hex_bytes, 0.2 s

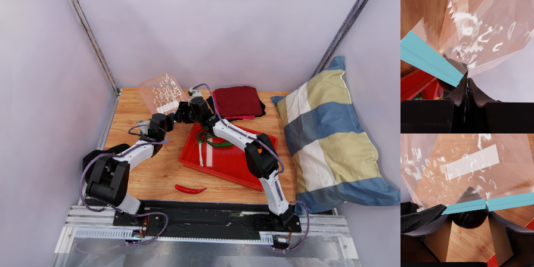R -91 842 628, -61 44 66, 78 48 40, 56. L -135 819 615, 0 42 91, -21 -89 41, 2. Camera 995, 1 85 53, 100 -1 0

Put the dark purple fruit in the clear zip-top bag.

7FC8038068038017F2CEF8027FC8007FE80780CFFF
